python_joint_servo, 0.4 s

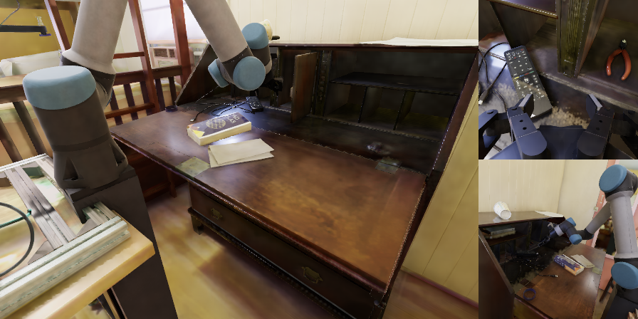R joints -207 -62 123 -181 -56 -43, 642 -21 85, 63 31 -71, 44 -90 -1, 66. Camera -101 -588 297, 63 61 -48, 69 -73 -3
arm.servo_j([-3.614, -1.083, 2.143, -3.166, -0.969, -0.754])
arm.gripper.move(0.066)

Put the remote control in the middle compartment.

arm.servo_j([-3.594, -1.099, 2.022, -2.728, -0.811, -1.232])
arm.gripper.move(0.071)
